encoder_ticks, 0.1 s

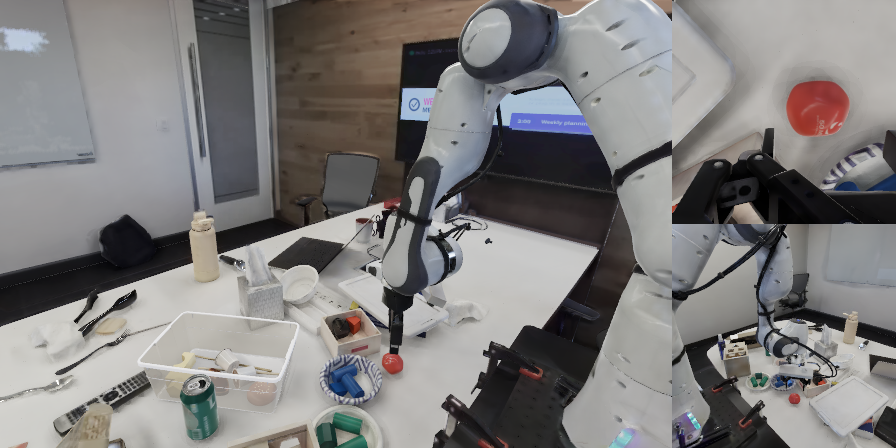R joints -11 37 0 -141 0 177 -46, 429 -77 87, -2 1 -100, -56 83 2, 78. Camera 79 545 657, 63 -70 -35, -74 -68 3
1926,2468,2049,444,2047,4063,1526,78

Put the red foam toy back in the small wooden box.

1919,2460,2051,427,2035,4086,1521,77
